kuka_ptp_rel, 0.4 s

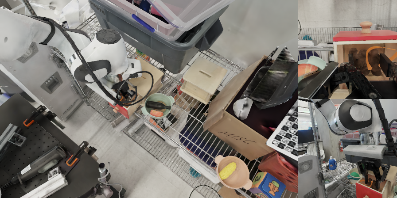R joints 15 38 -25 -110 20 142 -23, 606 -99 98, -4 -4 -100, -3 100 -4, 48. Camera 365 -455 891, 34 30 -89, 64 -77 -1

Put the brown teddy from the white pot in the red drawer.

PTP_REL {A1 -0.49, A2 0.74, A3 0.83, A4 -1.11, A5 0.56, A6 2.04, A7 -0.79}
GRIP(8.5)
